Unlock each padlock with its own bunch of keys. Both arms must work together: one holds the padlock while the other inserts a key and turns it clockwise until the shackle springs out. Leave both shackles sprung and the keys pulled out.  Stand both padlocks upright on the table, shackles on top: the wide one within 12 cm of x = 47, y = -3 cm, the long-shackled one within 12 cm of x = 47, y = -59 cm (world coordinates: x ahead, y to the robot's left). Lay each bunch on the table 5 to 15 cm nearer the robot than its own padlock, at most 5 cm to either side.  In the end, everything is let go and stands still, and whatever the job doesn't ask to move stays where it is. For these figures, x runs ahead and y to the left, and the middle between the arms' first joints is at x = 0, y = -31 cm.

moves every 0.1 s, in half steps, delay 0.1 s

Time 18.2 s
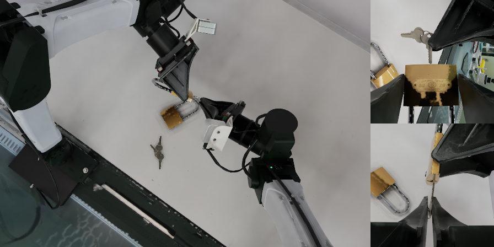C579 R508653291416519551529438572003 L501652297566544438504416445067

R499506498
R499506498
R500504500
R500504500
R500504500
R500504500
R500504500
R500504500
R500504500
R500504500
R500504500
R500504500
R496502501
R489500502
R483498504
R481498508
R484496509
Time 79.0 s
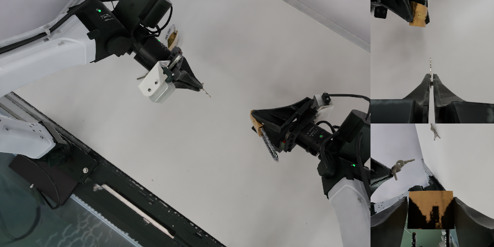C579 R542654281436541565521591463056 L508640294576537446435548441001

R556508490457538512490 L572530453487464516500
R556504493461536510490 L583518462489458512500
R545494498471528508490 L566504486493458507500
R546492500473528506490 L568506493493456507500
R550494502471528508490 L571516490490454510500
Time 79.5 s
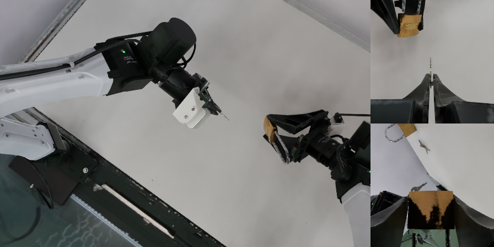C579 R551659278445553565505579439056 L519645282578539451438537431001

R544494504475524505490 L560522493492458510500
R548498503473528506490 L565526482491458511500
R549506501468528507490 L572520485491454508500
R540508499471524508490 L565510492493458505500
R548512499468528510490 L574504488492458503500
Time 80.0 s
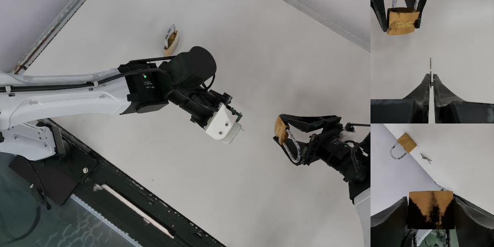C579 R558659277453561563493569428056 L529651276580545461446526420001

R549518498464530510490 L581496488493454500500
R542520498468526510490 L574488495495458496500
R547522497466528511490 L579492487494458499500
R548522496464530510490 L579496485491454501500
R542516498470524509490 L572490492493460497500
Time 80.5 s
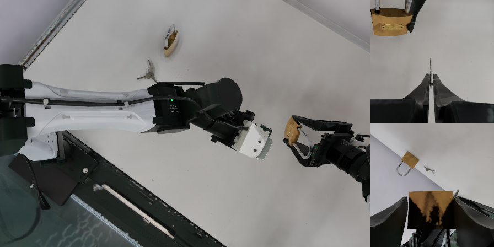C579 R565661276459569559479556420056 L540655269582549471458518411001

R548518496466528511490 L571498483493458500500
R549520493464530510490 L571502480489454502500
R542520493468526510490 L567494488493458500500
R545522491465528512490 L569500480491458501500
R545524488462530512490 L566506479489456505500
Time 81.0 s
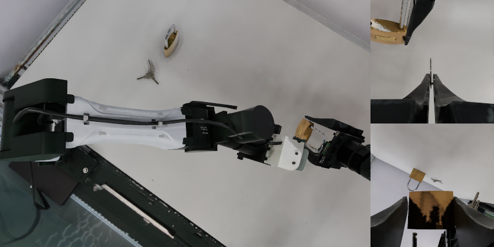C579 R573664276464577553465541416056 L552658262583552481472511405001

R540520492466524511490 L559502487492460503500
R544522489464528510490 L561508480491458504500
R546522486460530513490 L561512475490456507500
R537520487466526511490 L555504484492460503500
R543522485462528512490 L554512483492462503500
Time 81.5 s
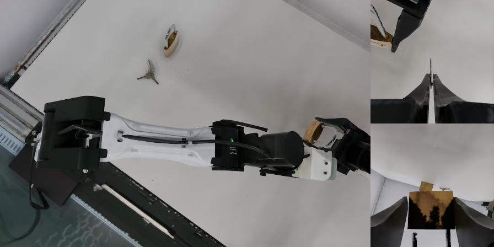C579 R580667275467583545451525417056 L564661256582556491487504401001

R545524481459532514490 L547520487493462505500
R548532482457532515490 L554524494496466501500
R547540480459532514490 L550532499497470499500
R530556477465524512490 L537540504499478498500
R517562479472518509490 L534536508502480496500
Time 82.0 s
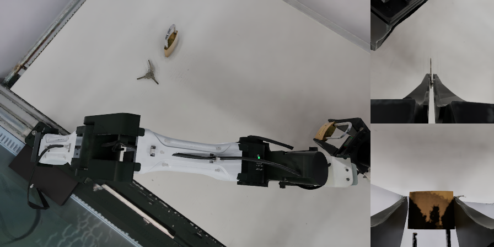C579 R589671275470589535436509423056 L573668252580561498498499400001

R508550483480510506490 L528518510503484493500
R504548488486506505490 L530510509503484491500
R501550487488504503490 L530506509503486491500
R501554487488504503490 L533504509504486488500
R500550486489504505490 L531506510503486491500
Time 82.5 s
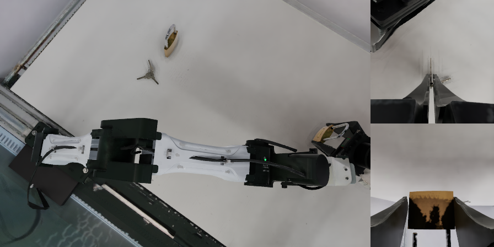C579 R590678274469590531433502426056 L576675252578562499500498400001

R501542487491504504490 L526508509503488491500
R499536488492504503490 L524508510504488492500
R500532490492504503490 L520502508503488491500
R499534488491502504490 L525496507503488491500
R499534488491502504490 L525498507503488491500
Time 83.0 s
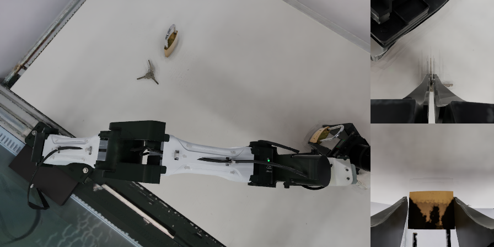C579 R590682274469590531433502426056 L579678252578562499500498400001

R498534487491502504490 L525498507503488491500
R498530487491502504490 L517496508504488492500
R498524487491502504490 L515494507504488492500
R498522487491502504490 L513490508504488492500
R498522487491502504490 L513488508503488491500
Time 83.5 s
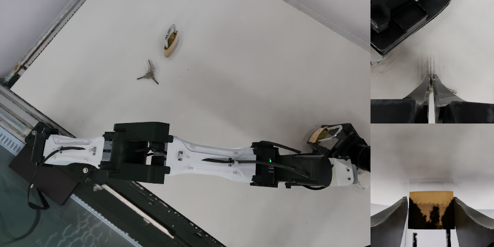C579 R591683274469590531432502426056 L580680252578562499500498400001

R497522485491502504490 L513486508503488491500
R498520487491502504490 L513486508503488491500
R499514488492502503490 L513486508503488491500
R500506493 L513488508503490491500
R499498496 L511488505503494493500
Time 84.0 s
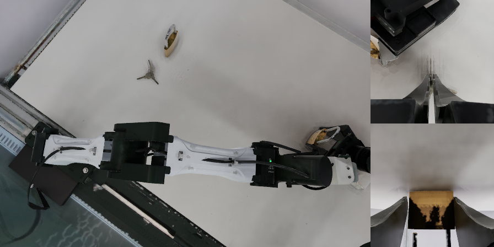C579 R591686273469591529432500427056 L581679253579561503504499400001

R498498497 L507492500
R498498497 L502498496
R498498497 L501500494
R498498497 L501500494
R498498497
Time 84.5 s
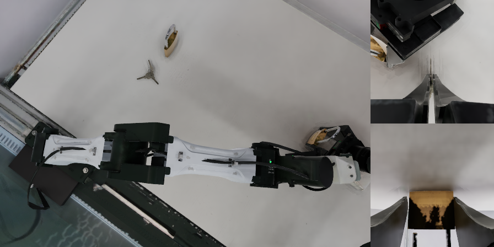C579 R591686273469591528432499427056 L582678254581559505506500400001

hold
hold
hold
hold
hold
